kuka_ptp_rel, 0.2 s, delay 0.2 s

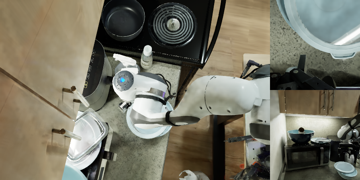R joints 0 33 -11 -103 6 129 31, 618 -104 140, -11 -1 -99, 67 74 -8, 87. Camera 604 160 1508, 1 -22 -98, -100 -4 -1

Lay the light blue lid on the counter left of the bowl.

PTP_REL {A1 -0.01, A2 1.17, A3 -0.06, A4 1.45, A5 0.04, A6 -0.37, A7 -0.12}
GRIP(87.5)
